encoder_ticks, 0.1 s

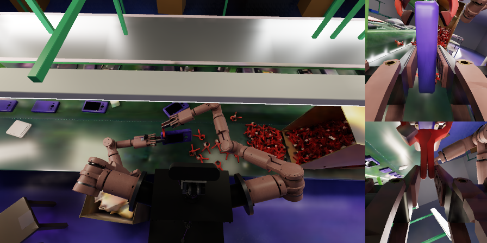R joints -37 121 131 -48 28 96 103, 369 158 285, -27 89 -36, -94 -16 31, 18. L joints -93 -112 53 -103 -81 105 65, 329 174 170, 17 -98 1, -93 -16 32, 22. Camera -129 31 1253, 48 1 -88, 3 -100 0
1632,3426,3541,1502,2362,3140,3217,18,985,778,2647,878,1125,3242,2791,22

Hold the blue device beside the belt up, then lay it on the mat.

1635,3426,3539,1502,2359,3140,3221,58,982,777,2648,878,1123,3241,2790,0
